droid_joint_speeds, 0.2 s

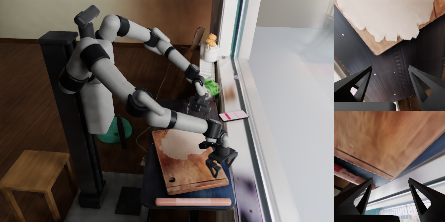R joints -52 21 -49 -47 -52 -32 -63, 561 -217 60, 8 -12 -99, 65 76 -4, 88. L joints -53 41 -67 -86 -7 19 -71, 444 167 65, -17 -11 -98, -96 22 15, 90. Camera 418 -1044 914, -9 82 -56, 99 10 0

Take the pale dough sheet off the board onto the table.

[0.00, 0.00, 0.00, 0.00, 0.00, 0.00, 0.00, 0.02, 0.01, 0.02, -0.01, 0.00, 0.00, -0.02, 0.01, 0.00]
